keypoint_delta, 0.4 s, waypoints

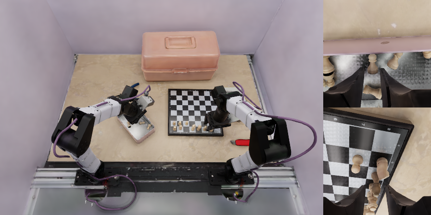R 231 899 396, 1 100 0, 18 0 -98, 31. L -138 933 452, 32 91 26, 61 2 -79, 25. Camera 956, 0 87 49, 100 0 0

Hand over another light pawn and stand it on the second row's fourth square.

R501381514504498514535500515 L502501500497499504502499497
